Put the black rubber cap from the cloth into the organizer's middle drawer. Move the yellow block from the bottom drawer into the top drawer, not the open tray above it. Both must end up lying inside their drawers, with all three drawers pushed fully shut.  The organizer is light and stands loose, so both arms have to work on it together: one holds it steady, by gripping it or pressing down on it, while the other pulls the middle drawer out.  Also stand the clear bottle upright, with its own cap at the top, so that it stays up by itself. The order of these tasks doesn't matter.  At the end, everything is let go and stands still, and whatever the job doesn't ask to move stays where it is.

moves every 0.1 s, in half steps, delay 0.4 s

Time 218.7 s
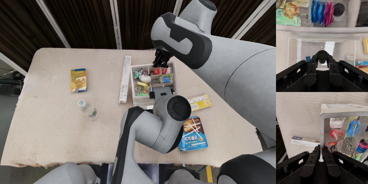C569 R522656347466594497512501401005e555552238 L525681297494597523599503515021e480567189

R497520492 L513522498494504494490
R497520492 L513522498494504494490
R497520492 L516522499494504494490
R497520492 L516520499496504493490
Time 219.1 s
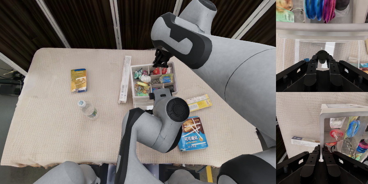C569 R522656347466594497512501401005e555552238 L525685297494597523599502515021e483568191

R497520492 L513516498496504493490
R497520492 L513512498496504493490
R497520492 L512510500496504493490
R497520492 L511508498496504493490
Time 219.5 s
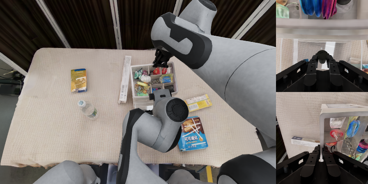C569 R522656347466594497512501401005e555552238 L525687297494597523599503515021e484569192

R497520492 L511508498496504493490
R497520492 L511506498495502496490
R497520492 L508504497
R497520492 L506502498
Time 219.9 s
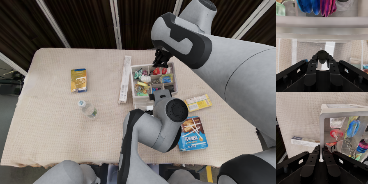C569 R522656347466594497512501401005e555552238 L526688297495597523599502514021e484569193

R497520492 L503500498
R497520492
R497520492
R497520492
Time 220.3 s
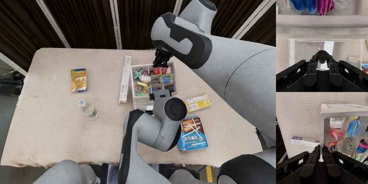C569 R522656347466594497512501401005e555552238 L527689297497598521599501513021e484569194

R497520492
R497520492
R497520492
R497520492 L497500499500500500521
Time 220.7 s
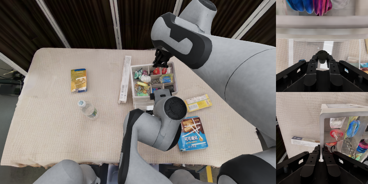C569 R522656347466594497512501401005e555552238 L527689297497598521599500513021e484568194

R497520492 L497500499500500500521
R497520492 L497498499500500500521
R497520492 L497498499500500500514
R497520492 L497490499
R497520492 L499484498
R497520492 L499460498
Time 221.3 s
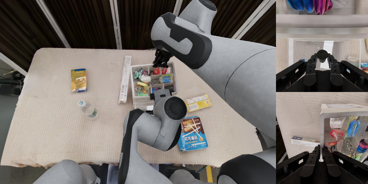C569 R522656347466594497512501401005e555552238 L527689297497598520599500513041e484568194

R497520492 L501440494
R497520492 L500422493
R497520492 L499416491
R497520492 L499426484
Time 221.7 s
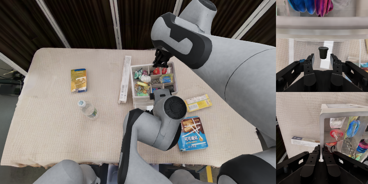C569 R522656347466594497512501401005e555552238 L527688297497598520599500514042e483568193

R497520492 L500440478
R497520492 L502462463503498505500
R497520492 L503478453506496506500
R497520492 L504490436507496507500
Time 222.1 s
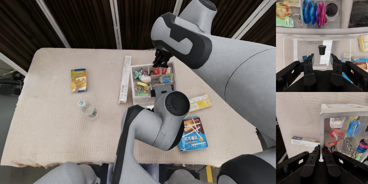C569 R522656347466594497512501401005e555552238 L528676296500598519599498512042e479566189

R497520492 L499496422508496509500
R497520492 L495498422510496508494
R497520492 L493498431513494508494
R497520492 L489504450513494508494
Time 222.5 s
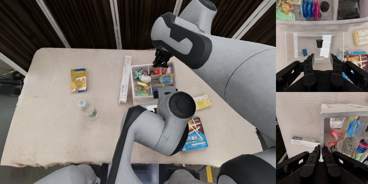C569 R522656347466594497512501401005e555552238 L531672289501599516599497511042e473565185

R497520492 L490510466512494507500
R497520492 L489526486510492505500
R497520492 L490542499509492503500
R497520492 L492554510512492504500
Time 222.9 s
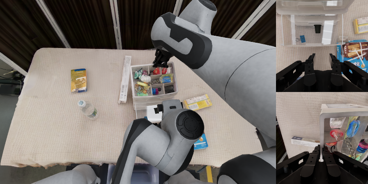C569 R522656347466594497512501401005e555552238 L534674275500599516599499510037e469565179

R497520492 L494558520514494503500
R497520492 L494548530514494503500
R497520492 L492536539516494502500
R497520492 L491520551518496502500
